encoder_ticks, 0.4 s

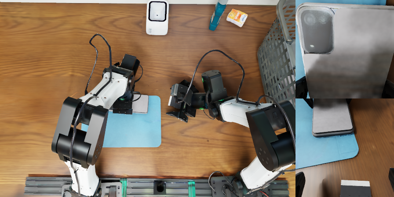R joints 15 105 38 13 -45 -45, 309 -41 37, 21 79 -57, 97 -24 2, 93. L joints -21 113 70 -47 -1 -104, 322 133 16, -1 2 -100, 99 -12 -1, 76. Camera 41 60 919, 31 -1 -95, -5 -100 0
2223,3245,2485,2192,1532,1536,93,1814,3338,2844,1511,2039,861,76

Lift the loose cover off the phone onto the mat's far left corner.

2328,3263,2566,2183,1567,1615,93,1817,3344,2846,1509,2053,875,62
